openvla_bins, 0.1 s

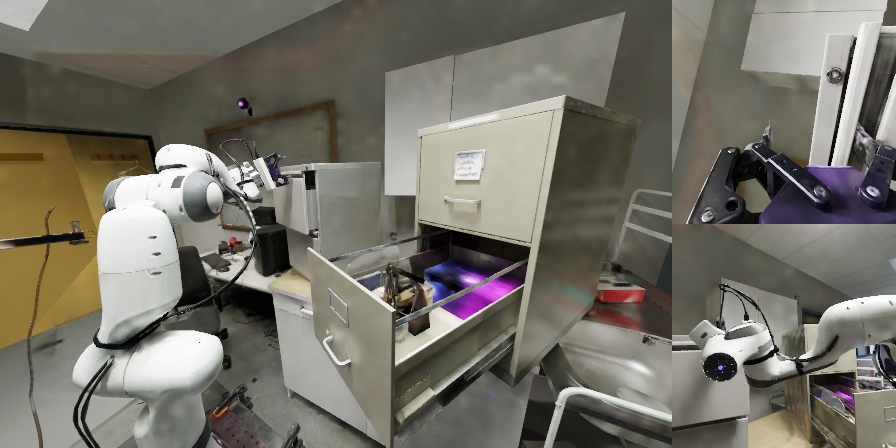R -224 -285 1046, 75 -46 47, 31 88 37, 83. Camera 639, -5 -97 -24

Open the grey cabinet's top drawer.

123 130 124 127 128 128 255
